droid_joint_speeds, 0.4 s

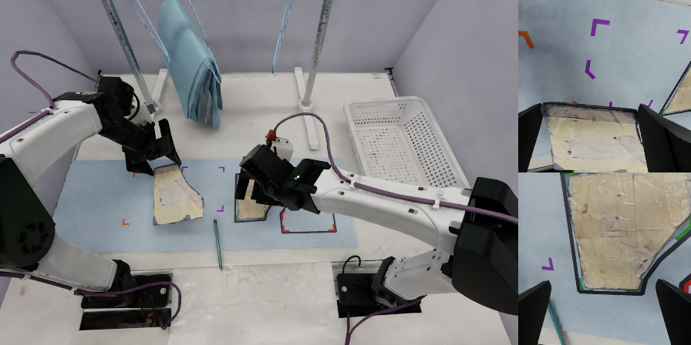R joints 55 93 59 -27 15 58, 229 -9 84, 48 23 -85, -5 -96 -29, 90. L joints -1 97 69 -50 15 -16, 309 246 95, 19 -26 -95, 21 -93 30, 79. Camera -10 7 692, 44 -3 -90, -1 -100 3

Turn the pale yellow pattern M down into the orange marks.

[0.24, 0.31, 0.33, -0.39, 0.28, 0.15, 0.00, 0.10, 0.35, 0.21, 0.00, -0.38, 0.27, 0.58]
